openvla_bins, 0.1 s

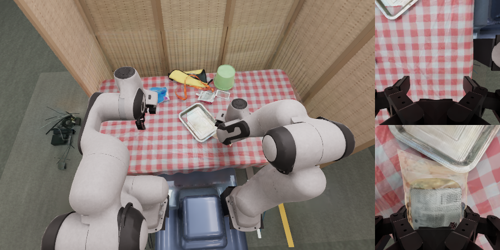R 236 58 1160, 2 47 88, 42 -81 41, 74. L -207 -24 943, 0 46 89, 0 89 -46, 85. Camera 1132, -1 -46 -89

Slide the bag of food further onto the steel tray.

128 128 127 127 128 128 222 128 128 128 128 128 128 255
